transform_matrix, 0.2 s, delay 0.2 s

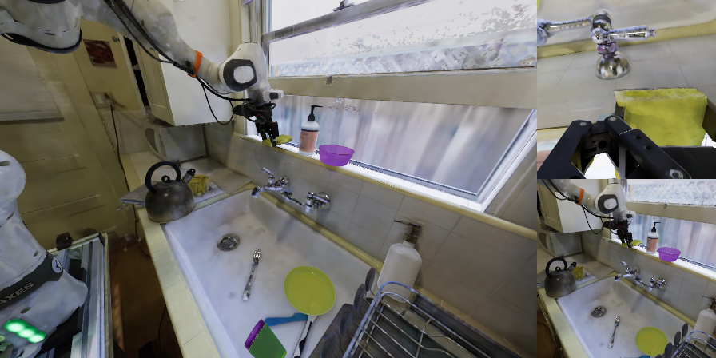R 712 89 294, 22 -6 -97, 14 99 -3, 68. Camera 239 -460 499, 58 67 -46, 76 -65 1
matrix: -0.967 0.137 0.216 0.712 0.127 0.990 -0.062 0.089 -0.222 -0.033 -0.974 0.294; gripper: 0.068

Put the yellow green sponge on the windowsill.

matrix: -0.953 0.182 0.243 0.751 0.177 0.983 -0.044 0.110 -0.247 0.001 -0.969 0.288; gripper: 0.029
